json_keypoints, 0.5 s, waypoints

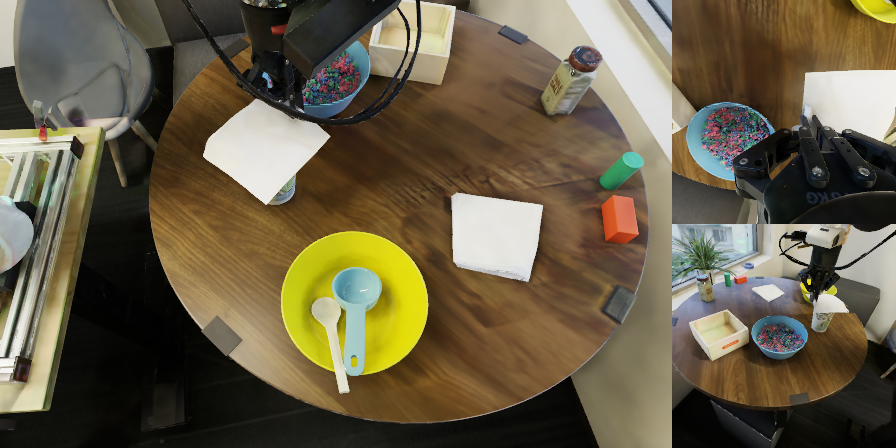R 576 21 137, 2 0 -100, -70 -71 -1, 9. Camera 604 -373 563, 3 45 -89, 100 -7 0
{"arm": {"points": [573.8, 21.1, 256.9, 585.9, 31.1, 137.1, 565.7, 10.8, 136.8]}}

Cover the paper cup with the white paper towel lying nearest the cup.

{"arm": {"points": [573.3, 21.4, 257.9, 580.6, 28.2, 137.9, 566.4, 14.1, 137.9]}}
